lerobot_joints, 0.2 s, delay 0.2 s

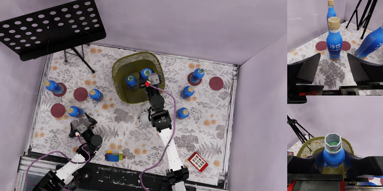R joints 26 121 122 -5 0 1, 575 -27 365, 90 43 -7, 43 -90 0, 52. L joints -33 80 24 32 -77 -23, 309 297 135, 70 71 -9, 71 -70 0, 87. Camera 300 -60 1547, 14 2 -99, 16 -99 0
{"right_j1.pos": 25.6, "right_j2.pos": 120.7, "right_j3.pos": 121.6, "right_j4.pos": -4.9, "right_j5.pos": 0.1, "right_j6.pos": 0.9, "right_grip.pos": 59, "left_j1.pos": -33.4, "left_j2.pos": 79.8, "left_j3.pos": 24.4, "left_j4.pos": 31.8, "left_j5.pos": -77.3, "left_j6.pos": -23.2, "left_grip.pos": 99}

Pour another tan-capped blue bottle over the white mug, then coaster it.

{"right_j1.pos": 25.4, "right_j2.pos": 121.0, "right_j3.pos": 122.1, "right_j4.pos": -5.2, "right_j5.pos": 0.0, "right_j6.pos": 0.9, "right_grip.pos": 100, "left_j1.pos": -27.7, "left_j2.pos": 92.7, "left_j3.pos": 20.4, "left_j4.pos": 57.0, "left_j5.pos": -71.4, "left_j6.pos": -15.1, "left_grip.pos": 100}
